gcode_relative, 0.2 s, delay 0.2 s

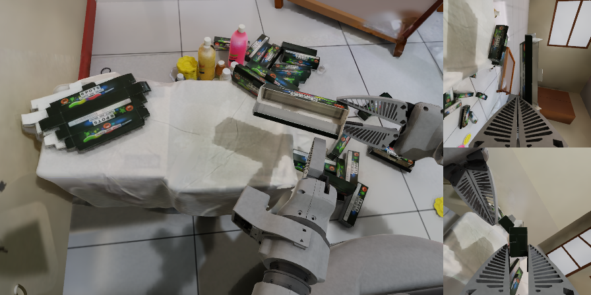R 563 108 494, 49 86 -14, 59 -20 78, 36. L 503 166 485, 83 -50 -23, 27 0 96, 0. Camera 318 392 908, 42 -10 -90, -12 -99 6

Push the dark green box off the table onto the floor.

T1 G91 G1 X0.0 Y0.0 Z0.0 A0.0 B0.0 C0.0 S25.3
T2 G91 G1 X1.7 Y-0.2 Z6.0
